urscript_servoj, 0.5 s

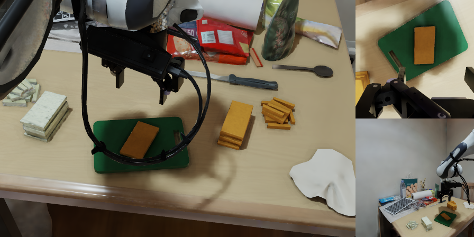R joints -8 22 -5 -113 5 134 2, 595 -134 150, 0 2 -100, 31 95 2, 82. Camera 22 -199 743, 66 -1 -75, 7 -99 8
servoj([-0.1397, 0.3766, -0.0936, -1.9743, 0.0843, 2.3366, 0.0369])
rq_move(17)

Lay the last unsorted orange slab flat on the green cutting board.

servoj([-0.1161, 0.3508, -0.1121, -2.0066, 0.0576, 2.3510, 0.0651])
rq_move(18)
